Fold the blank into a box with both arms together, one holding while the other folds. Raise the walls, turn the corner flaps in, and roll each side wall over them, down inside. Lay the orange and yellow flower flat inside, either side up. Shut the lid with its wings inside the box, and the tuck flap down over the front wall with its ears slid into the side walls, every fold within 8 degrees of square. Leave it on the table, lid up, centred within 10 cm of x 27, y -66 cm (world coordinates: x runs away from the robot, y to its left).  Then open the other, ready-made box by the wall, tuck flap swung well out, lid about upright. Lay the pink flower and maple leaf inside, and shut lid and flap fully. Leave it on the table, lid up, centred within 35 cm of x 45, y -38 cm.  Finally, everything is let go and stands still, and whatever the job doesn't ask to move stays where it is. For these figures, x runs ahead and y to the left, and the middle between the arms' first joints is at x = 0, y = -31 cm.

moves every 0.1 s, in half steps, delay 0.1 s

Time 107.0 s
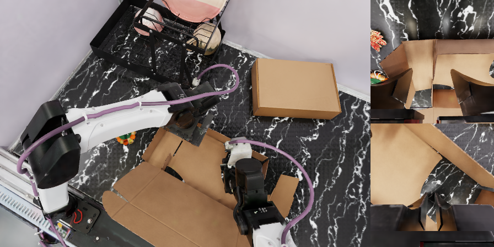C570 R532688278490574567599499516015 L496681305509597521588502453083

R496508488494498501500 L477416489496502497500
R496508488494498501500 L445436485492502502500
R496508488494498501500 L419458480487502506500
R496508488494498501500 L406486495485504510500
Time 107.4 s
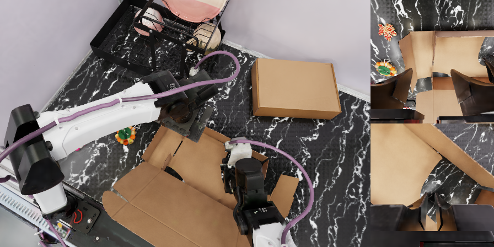C570 R532688278490574567599499516015 L493666304512597521589499454083

R496508488494498501500 L403512508484504513500
R496508488494498501500 L426524512486508512500
R496508488494498501500 L455544504489510510500
R496508488494498501500 L483550497494512505500
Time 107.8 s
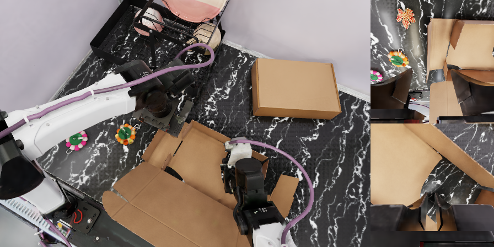C570 R532688278490574567599499516015 L481665306508598517590500457083

R496508488494498501500 L497552495496510502500
R496508488494498501500 L505546502499508498500
R496508488494498501500 L512534505501508497500
R496508488494498501500 L513530507501508497500
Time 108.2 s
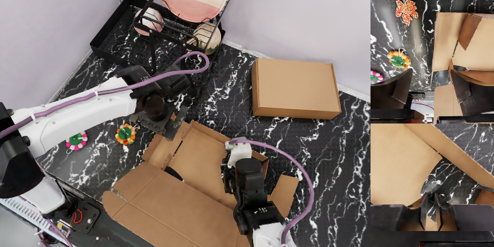C570 R532688278490574567599499517015 L478671305505599514590501455083

R496508488494498501500 L510530506501508497500
R496508488494498501500 L506536504499506498500
R496508488494498501500 L505538502498506501500
R496508488494498501500 L506536504498506501500
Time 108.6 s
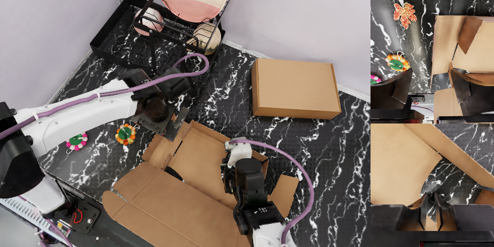C570 R532688278490574567599499517015 L478674305507599515589501455083

R496508488494498501500 L508534503500506500500
R496508488494498501500 L505532502498506501500
R496508488494498501500 L503530501496506502500
R496508488494498501500 L505524502496506502500
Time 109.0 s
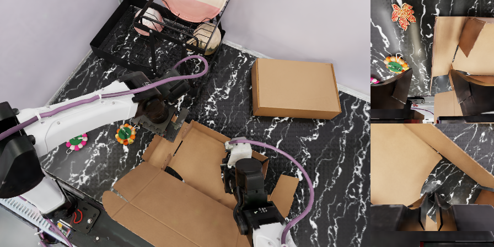C570 R532688278490574567599499517015 L479675305507599515589500455083

R496508488494498501500 L505522502496506502500
R496508488494498501500 L504524500496506502500
R496508488494498501500 L504524500496506502500
R496508488494498501500 L503522501497506504500
R496508488494498501500 L500520500497504504500
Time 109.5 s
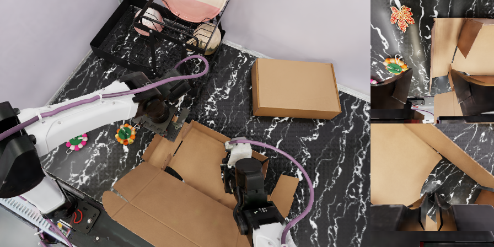C570 R532688278490574567599499517015 L479676306508599515589500454083

R496508488494498501500 L499514498
R496508488494498501500 L497506499
R496508488494498501500
R496508488494498501500
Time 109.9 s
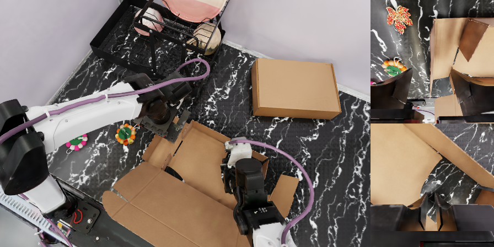C570 R532688278490574567599499517015 L479679305507599514588500453083

R496508488494498501500
R496508488494498501500
R496508488494498501500 L502498499500500500460
R496508488494498501500 L502498499500500500460
R496508488494498501500 L502500499500500500460
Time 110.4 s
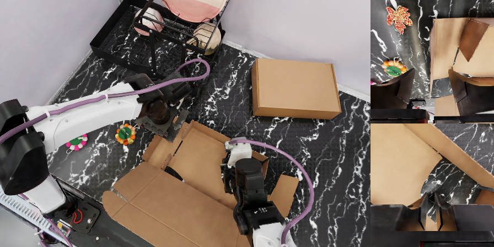C570 R532688278490574567599499517015 L479679305507599514588500453060

R496508488494498501500 L503500501500500500460
R496508488494498501500 L504500500500500500460
R496508488494498501500 L504502500500500500475
R496508488494498501500 L504502500
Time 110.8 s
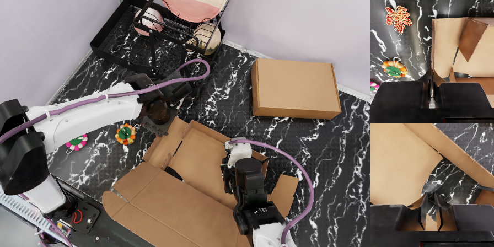C570 R532688278490574567599499517015 L479679305507599514588500452001

R498508487494498501500 L505504502
R498508487494498501500 L515480495
R498508487494498501500 L524458490
R498508487494498501500 L540440482
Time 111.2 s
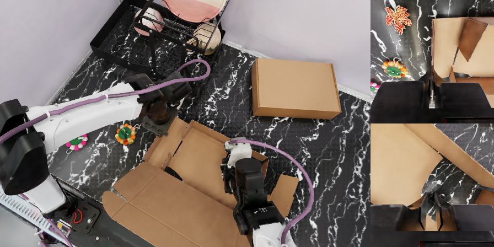C570 R532688278489574567599499517015 L480678305507599514587501452001

R498508487494498501500 L552430474
R498508487494498501500 L550446475
R498508487494498501500 L542464481
R498508487494498501500 L530478487
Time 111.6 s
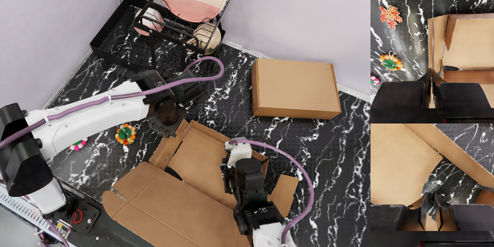C570 R532688278489574567599499517015 L486670302507599513587500451001

R498508487494498501500 L525482492
R498508487494498501500 L523484493
R498508487494498501500 L521484494
R498508487494498501500 L521482494
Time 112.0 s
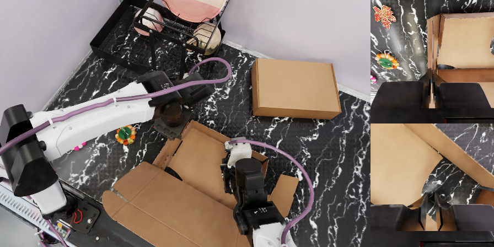C570 R532688278489574567599499517015 L489669300507599513587500451001

R498508487494500501500 L518484496
R498508487494500501500 L513486500
R498508487493500499500 L508486503
R498508487493498499500 L506488504
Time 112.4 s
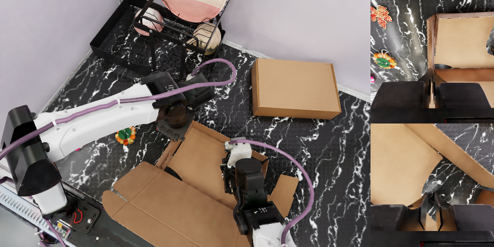C570 R532688278489574567599499517015 L491668299507599513587500451001

R499508489494498501500 L506488504
R498506492 L506488504
R498506492 L505488502
R498506492 L502490504
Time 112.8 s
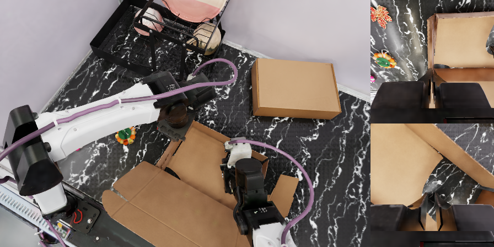C570 R532688278489574566599499517015 L491668299507599513587500451001

R498506492 L502494504
R500506491 L500496504
R498506492 L502498504
R498506492 L502498504
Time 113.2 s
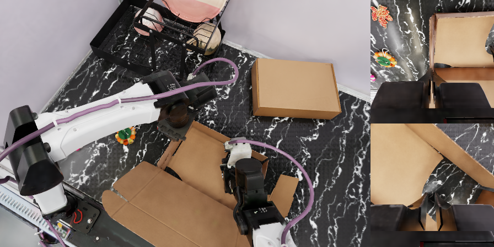C570 R532688278489574566599499517015 L491667299506599513587501451001

R500506491 L502498504
R500506491 L502498504
R500506491 L504498503
R500506491 L504498503
R500506491 L504498503
R500506491 L504498503
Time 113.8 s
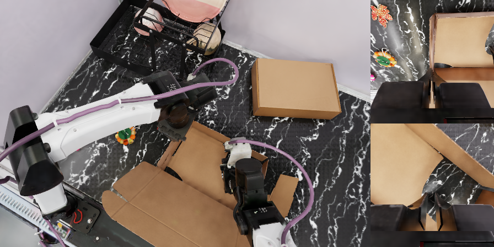C570 R532688278489574566599500517015 L491667298506599513587501452001

R500506491 L504498503
R500506491 L504498503
R500506491 L502498504
R500506491 L502498504
R500506491 L502498504
R500506491 L502498504
R500506491 L502498504
R500506491 L502498504
R500506491 L500502504502502499540
R500506491 L498506505502502499540
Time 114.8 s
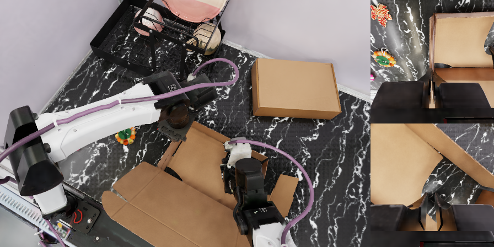C570 R532688278489574566598500517015 L492667298506599513588501452004

R500506491 L496508504500502500540
R500506491 L487512497496506502521
R500506491 L490542489495506503516
R500506491 L494570483494508505508
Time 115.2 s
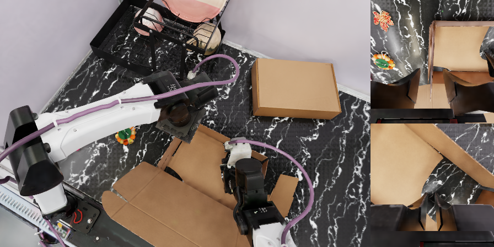C570 R532688278489574566598500517015 L494667301509598517589499455057

R500506491 L491574478493508508500
R500506491 L505560470493510508500
R500506491 L521546465493510508500
R500506491 L530544454491510509500
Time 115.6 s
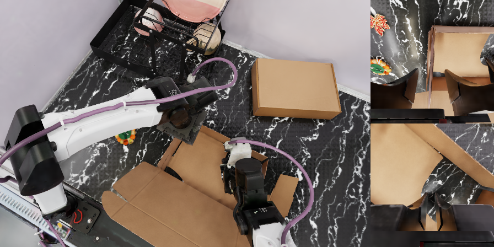C570 R532688278489574566598500517015 L496673301510598519590499456057

R500506491 L536540451489510510500
R500506491 L521480465493510508500
R500506491 L503424479493508508500
R500506491 L491396482491508504500
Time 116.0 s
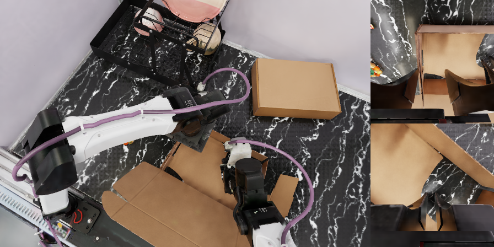C570 R532688278489574566598500517015 L501674297508598518590501456058

R500506491 L482396478490510507500
R501506493 L460422469486512516500
R500506491 L450432467483512520500
R501506493 L432462480483512520500
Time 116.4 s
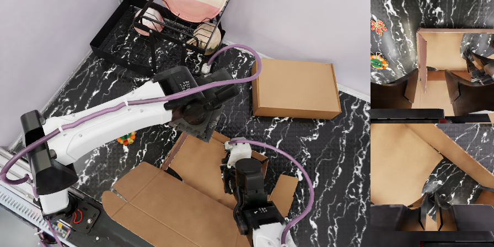C570 R532688278489574566598500517015 L504656299514597522590496456058

R501506493 L421496490483512520500
R500506491 L411524495482512522500
R500506491 L424520491485514519500
R501506493 L438506488487516511500
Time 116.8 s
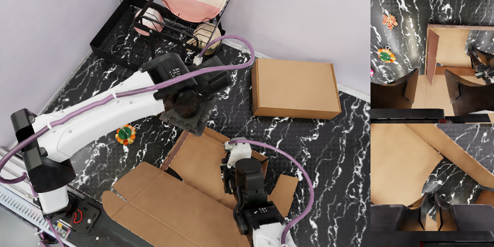C570 R532688278489574566598500517015 L498653302509598520591500459058

R500506491 L449502483488520508500
R501506493 L448506486488518508500
R501506493 L453508487487518506500
R500506491 L459510489487518506500
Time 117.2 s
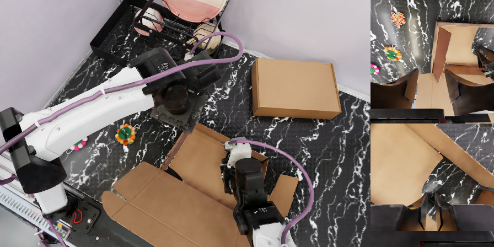C570 R532688278489574566598500517015 L492652303508598520591501459058

R501506493 L462510486487518506500
R501506493 L463510485489518505500
R500506491 L463510485489518505500
R500506491 L467510483489518505500
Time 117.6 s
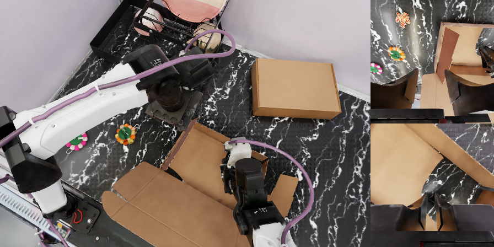C570 R532688278489574566598500517015 L489652305508598519591501458058

R501506493 L475508481488516504500
R501506493 L478510478488516504500
R501506493 L481510476487516506500
R501506493 L480510474487516506500
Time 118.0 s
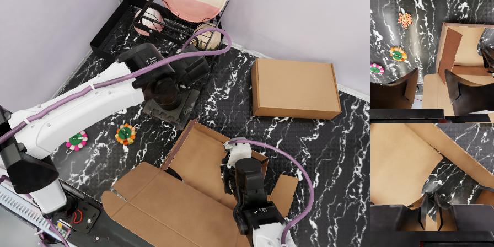C570 R532688278489574566598500517015 L488652305508598520591501458058

R501506493 L481508476487516506500
R500506491 L479508477489516505500
R500506491 L482506482491512504500
R501506493 L487502488495508503500
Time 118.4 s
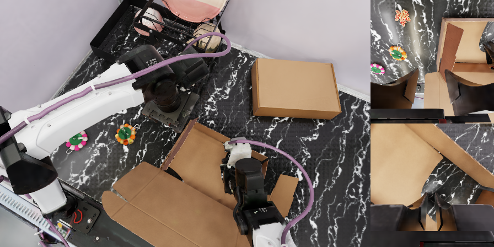C570 R532688278489574566598500517015 L487653303508598516589500454058

R501506493 L494500496
R500506491 L497500499
R500506491
R501506493
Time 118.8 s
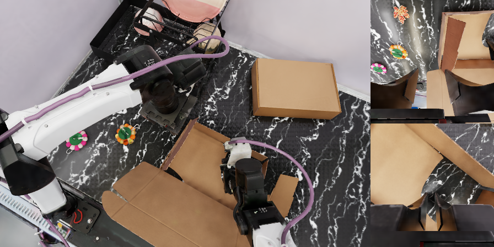C570 R532688278489574566598500517015 L486653302508599513587500451058

R501506493
R501506493 L504530498
R501506493 L505560497
R501506493 L509562500
R500506491 L538550496504498496500
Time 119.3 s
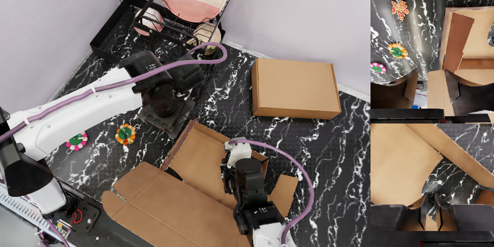C570 R532688278489574566598500517015 L483658301505599511587502451058

R501506493 L567532491507498492500
R501506493 L579540483507498492500
R501506493 L580556476504496496500
R501506493 L567574487504494498500
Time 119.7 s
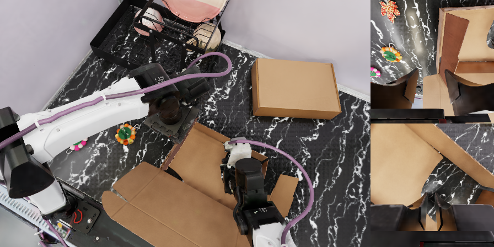C570 R532688278489574566598500517015 L488663298507599512586500450058

R501506493 L550582497504492500500
R501506493 L533570504504492500500
R501506493 L521566507504494500500
R501506493 L516560510504494500500
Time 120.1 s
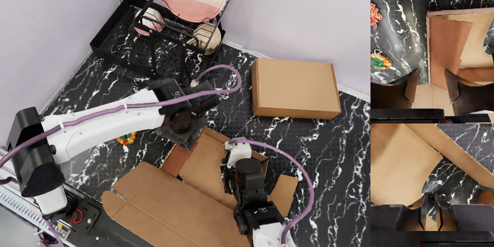C570 R532688278489574566598500517015 L493671296507599512587500450058

R501506493 L513558512504496500500
R500506491 L511554513504496500500
R500506491 L511550513504496500500
R501506493 L510548511
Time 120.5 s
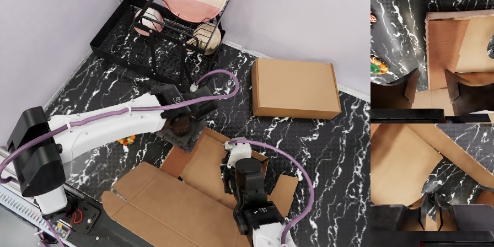C570 R532688278489574566598500517015 L493676296508599512587499450058

R501506493 L510544511
R501506493 L508542512
R500506491 L508542512
R500506491 L505542511
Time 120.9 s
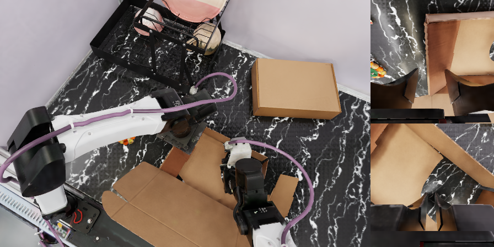C570 R532688278489574566598500517015 L493679296509599513587499450058

R501506493 L505538511502496504500
R501506493 L505532511502496504500
R501506493 L505528511502496504500
R501506493 L504526509502496504500
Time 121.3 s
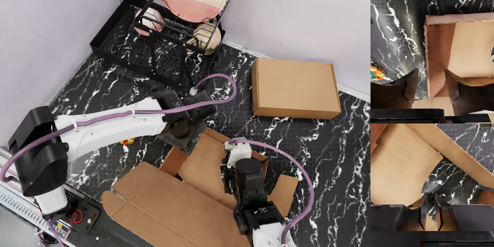C570 R532688278489574566598500517015 L494681296509599513587499450058

R501506493 L504526509
R501506493 L502522508
R501506493 L501514506
R500506491 L503504505
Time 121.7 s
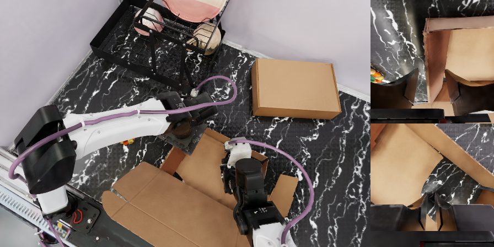C570 R532688278489574566598500517015 L494684297507599513587500450058

R501506493 L502498504
R500506491
R501506493
R501506493
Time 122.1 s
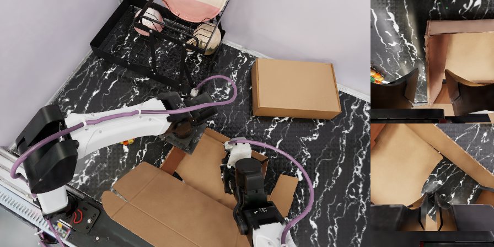C570 R532688278489574566598500517015 L494684297507599514587500451058

R502476486 L500498500500500500460
R503448479 L499498498500500500460
R504420471 L499498498500500500460
R516394474497506499500 L500498500500500500480
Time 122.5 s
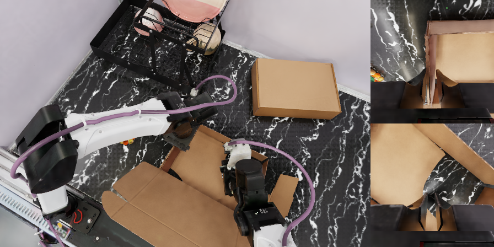C570 R532688272487579560598502519015 L494684297507599514588501452015

R526370494504512498500 L499498498500500500485
R523372520513514500500 L503498496499502498493
R545390522509524500500 L503498496499502498493
R565416514501536502500 L503498496499502498493
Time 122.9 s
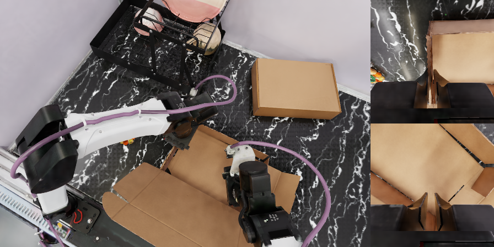C570 R532679267488584554598502519015 L494684298506599515588502452008

R585426509492546502500 L503498496
R594422509492550502500 L503498496
R591426508489550501500 L503498496
R593436503487550500500 L503498496
